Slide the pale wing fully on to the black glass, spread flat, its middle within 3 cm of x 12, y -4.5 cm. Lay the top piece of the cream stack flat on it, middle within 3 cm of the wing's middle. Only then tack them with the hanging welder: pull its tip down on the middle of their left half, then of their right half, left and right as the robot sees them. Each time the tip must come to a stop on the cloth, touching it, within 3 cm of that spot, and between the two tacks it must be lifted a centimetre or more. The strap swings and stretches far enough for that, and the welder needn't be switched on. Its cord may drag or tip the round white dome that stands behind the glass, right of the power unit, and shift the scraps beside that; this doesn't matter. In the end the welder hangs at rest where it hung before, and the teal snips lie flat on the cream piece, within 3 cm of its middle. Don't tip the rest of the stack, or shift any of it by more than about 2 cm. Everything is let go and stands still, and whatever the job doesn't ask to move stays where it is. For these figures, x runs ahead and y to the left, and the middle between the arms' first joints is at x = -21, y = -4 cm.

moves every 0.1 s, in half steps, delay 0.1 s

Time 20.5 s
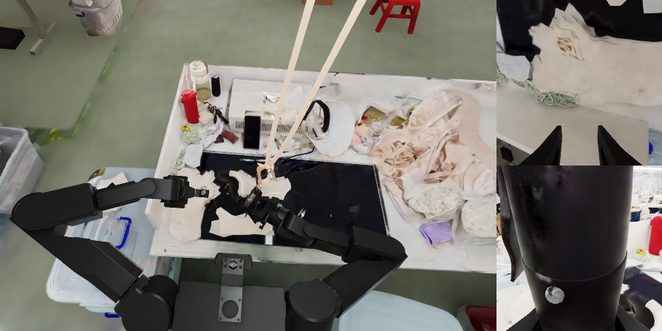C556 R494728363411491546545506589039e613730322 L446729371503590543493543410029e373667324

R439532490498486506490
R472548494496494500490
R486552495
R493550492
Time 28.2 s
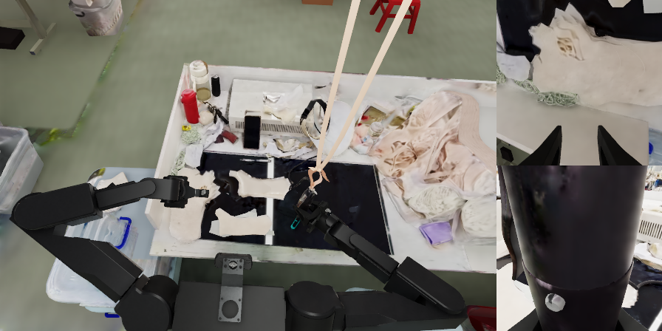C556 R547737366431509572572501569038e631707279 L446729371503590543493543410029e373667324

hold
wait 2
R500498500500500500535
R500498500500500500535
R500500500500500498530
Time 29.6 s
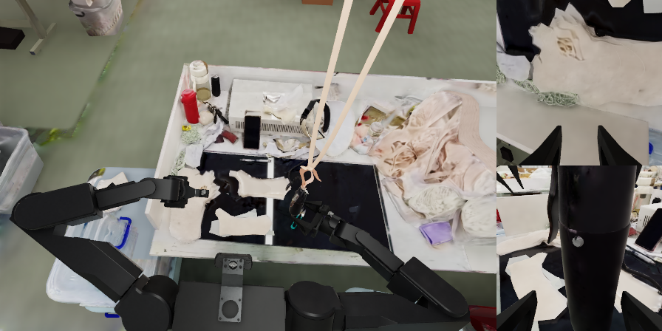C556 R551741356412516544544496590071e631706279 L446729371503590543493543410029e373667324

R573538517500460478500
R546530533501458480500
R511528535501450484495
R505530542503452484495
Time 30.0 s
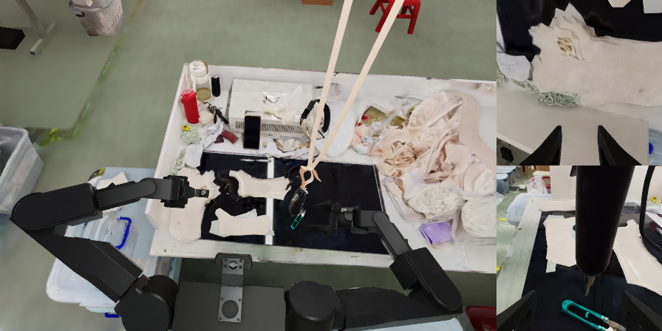C556 R558748356406530512510491599069e629710287 L446729371503590543493543410029e373667324

R503528542501454486493
R495526542499452486500
R489524541499450486495
R480518529499446486500
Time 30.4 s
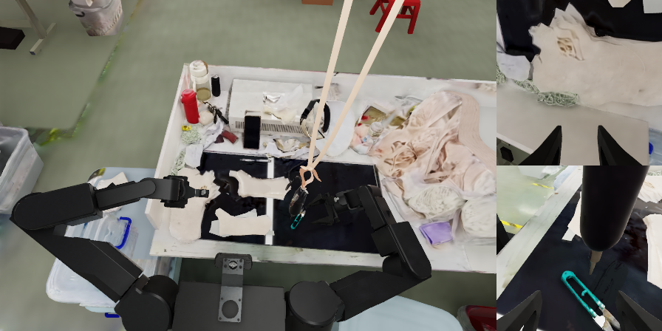C556 R560755365413544476470491595061e620711313 L446729371503590543493543410029e373667324

R483534509495438480495e432400617
R474540496490436477500e403370625
R490558499494458474500
R500560500495476480500e438462565
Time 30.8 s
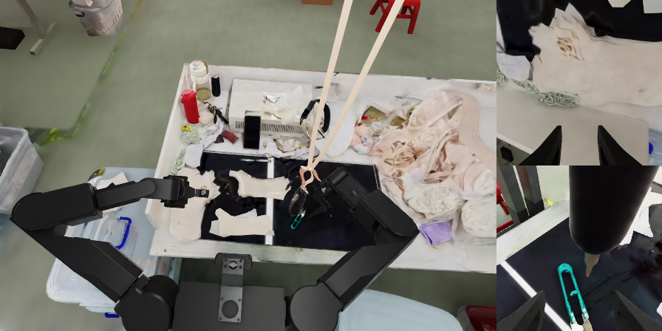C556 R554761366433552447436496577057e609699330 L446729371503590543493543410029e373667324

R498558496495492492500e466496536
R499550490494500494500
R497536492
R495538492
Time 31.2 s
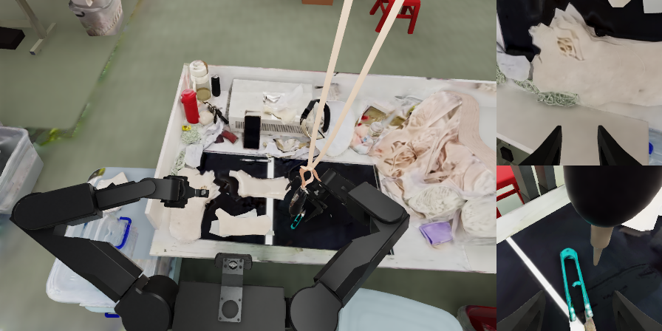C556 R555769365436553445434499575057e604697335 L446729371503590543493543410029e373667324

R496526494
R496512498
R496512498
R496512498
R496512498
R496512498
R496512498
R496512498
R496512498
R494512498
R496512498
R496512498
R496512498
R496508498
R496502498
R496502498500498500460
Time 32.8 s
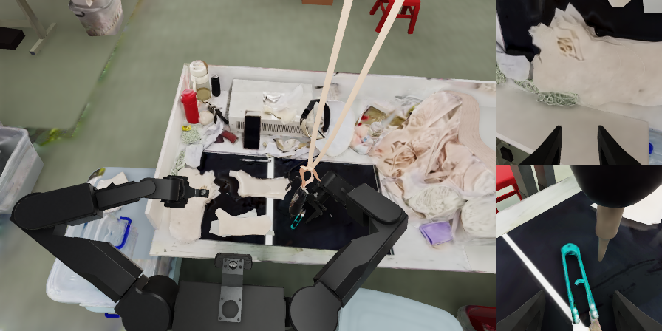C556 R555770364435553445435500576050e604698336 L446729371503590543493543410029e373667324

R496504498500498500460
R494504498498498500460
R498500496498500500478
R500500496500498500486
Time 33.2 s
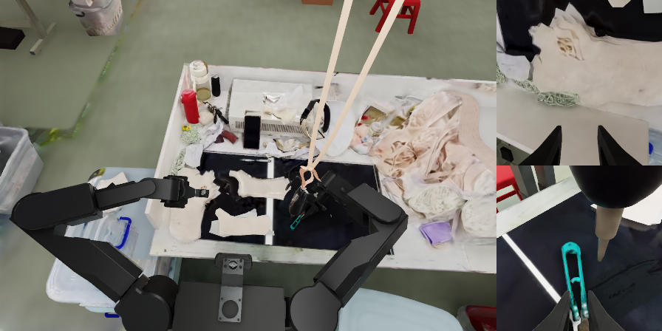C556 R554770364436553444435500576015e604698336 L446729371503590543493543410029e373667324

R502500496500500500486
R502500498498500500486
R515492509
R525486516
R521492517
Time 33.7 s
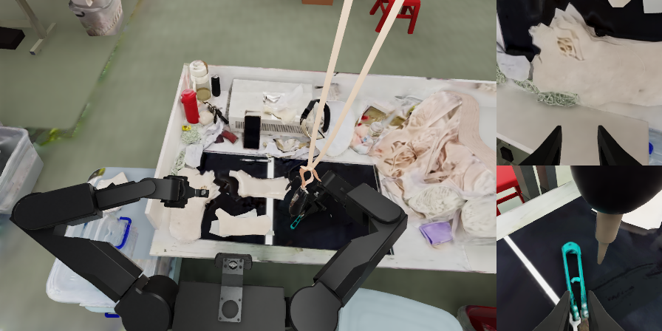C556 R556769365435551444434499575015e604697336 L446729371503590543493543410029e373667324

R511496511
hold
hold
hold
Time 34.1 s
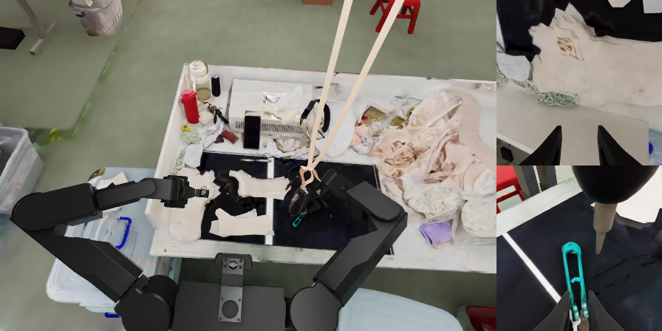C556 R557768366435552444434499575015e603696337 L446729371503590543493543410029e373667324

hold
hold
hold
hold
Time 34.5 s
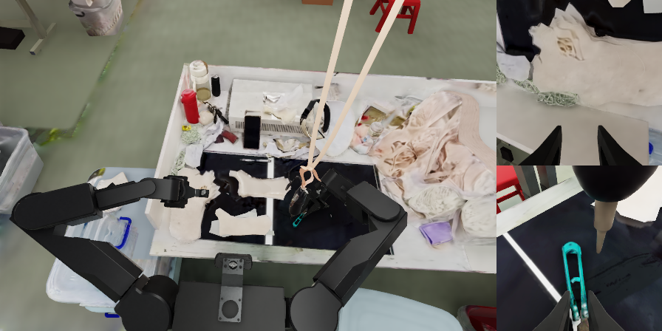C556 R556769367435553446437501578015e607697332 L446729371503590543493543410029e373667324

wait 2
R494496476500520500490
R489490455500540500490
R491476424502552506490
R492482408500558504490
R485480407500558504490e580500350
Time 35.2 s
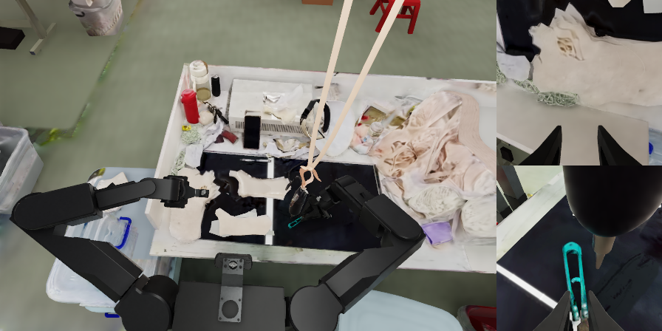C556 R553765357419553474470501595015e618699317 L446729371503590543493543410029e373667324

R484484411500558500490e560484351
R457488399496552500490
R424484393496550504490
R383478400498544504490
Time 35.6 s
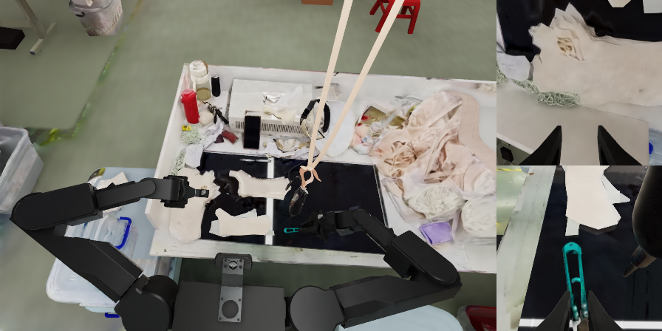C556 R548763348418555517519498598015e628700294 L446729371503590543493543410029e373667324

R355478408496542506490
R341484439493520509490
R335484470491500511490
R355488522496496506490
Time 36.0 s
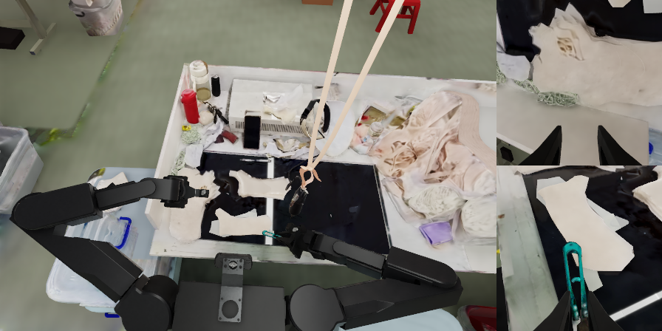C556 R522760344425554540546499589015e625704301 L446729371503590543493543410029e373667324

R379494549498498504490e423550652
R408498557e432546609
R428504553498502504490
R461518541
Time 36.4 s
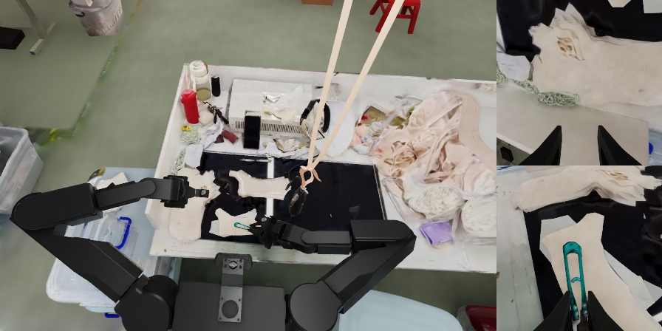C556 R501761355425553539546500589015e611711329 L446729371503590543493543410029e373667324

R478526526
R489538509
R494542504
R500532498
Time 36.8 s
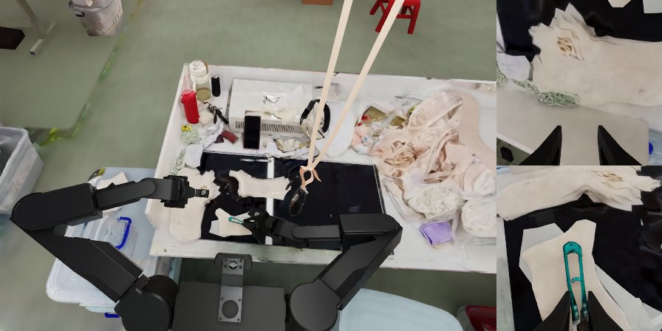C556 R498766358425552540546500589014e607715333 L446729371503590543493543410029e373667324

R502516496
hold
hold
hold
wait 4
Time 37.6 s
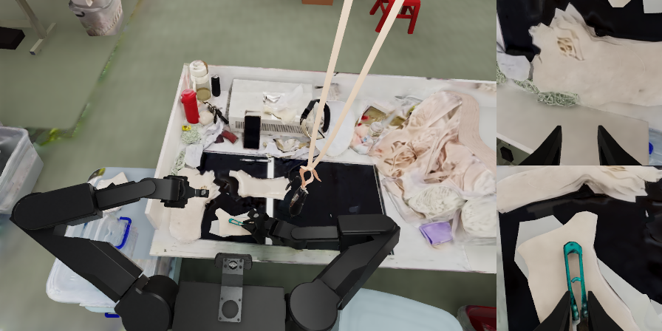C556 R498767357425553539547501588014e607716334 L446729371503590543493543410029e373667324

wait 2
R500500500500502500518
R500500500500500500518
R498500496500498500515
hold
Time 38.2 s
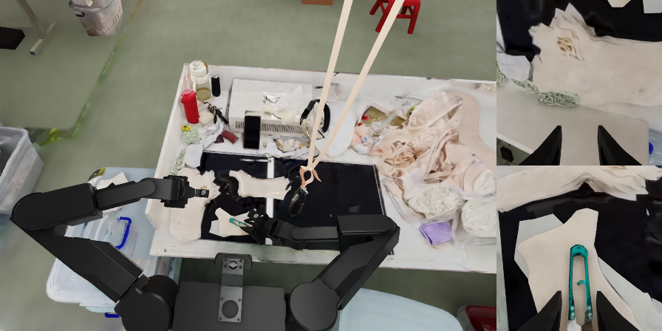C556 R498767357425553539547501589031e607716334 L446729371503590543493543410029e373667324

hold
hold
hold
R502478500
R506458496
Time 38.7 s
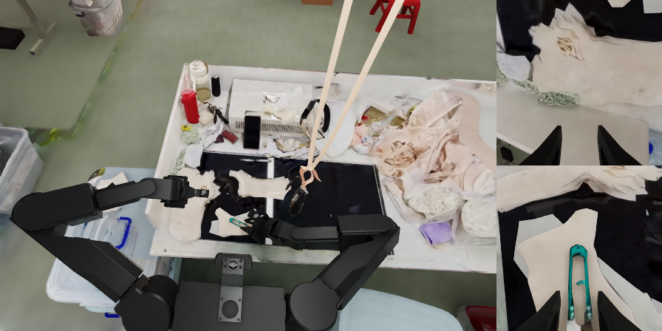C556 R499768357425554539547501588031e607715333 L446729371503590543493543410029e373667324

R512428493500500498509
R519408485500500494509
R523402480499500490518
R522408472497498488514
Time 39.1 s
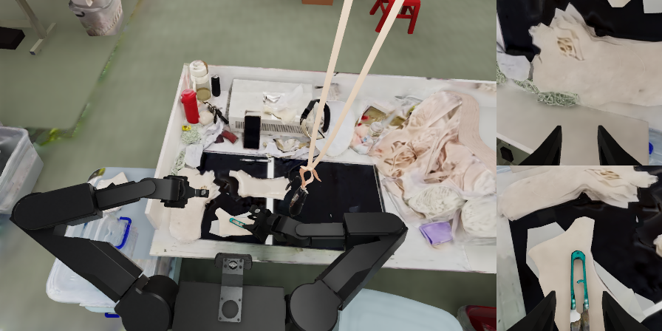C556 R502754355430561537548502588045e610707331 L446729371503590543493543410029e373667324

R516424477501498492514e520460471
R515442485502500496508e518476473
R507472487498500498505
R504484496
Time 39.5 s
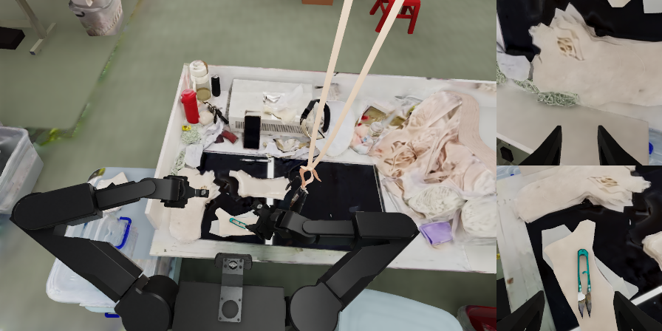C556 R505744352433565536548501588059e612700327 L446729371503590543493543410029e373667324

R502492498
R502494496
R502494498
R502496498
hold
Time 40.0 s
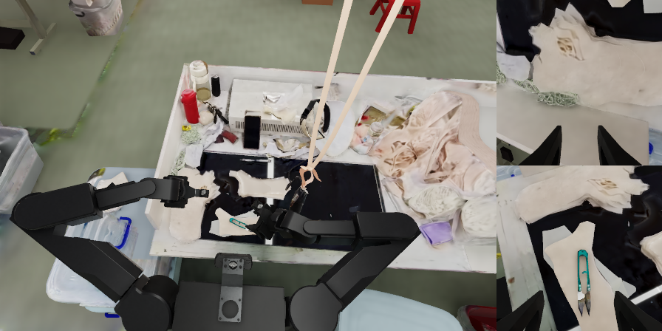C556 R505743352433564536548500588059e613699326 L446729371503590543493543410029e373667324

hold
hold
hold
hold
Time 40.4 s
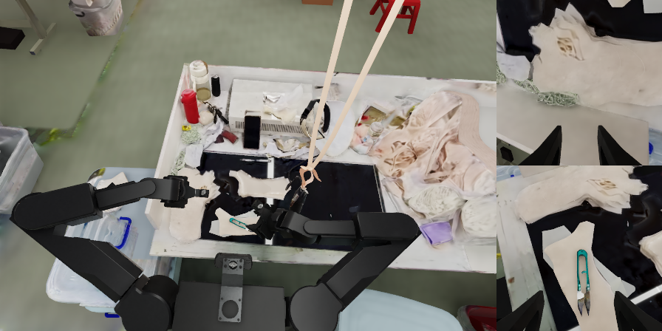C556 R505743352433564536548500588059e613699326 L446729371503590543493543410029e373667324

hold
hold
hold
hold
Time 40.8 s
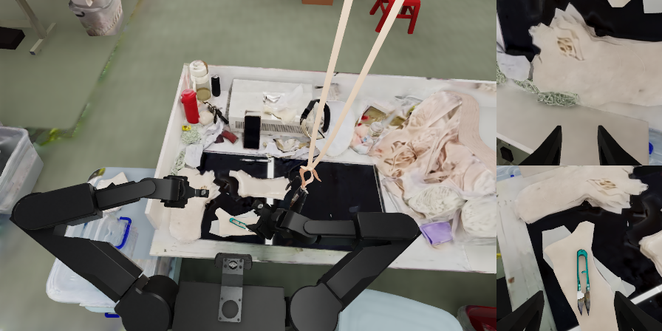C556 R505743352433564536548500588059e613699326 L446729371503590543493543410029e373667324

hold
hold
hold
hold
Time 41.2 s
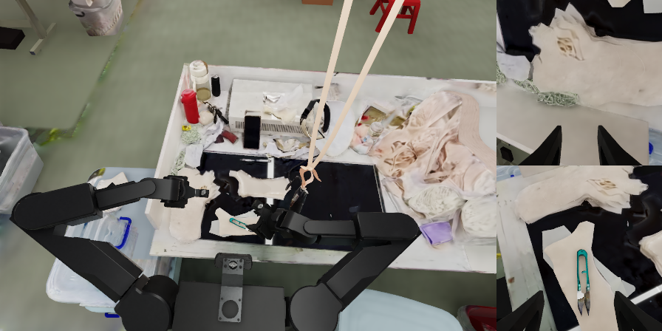C556 R505743352433564536548500588059e613699326 L446729371503590543493543410029e373667324

done
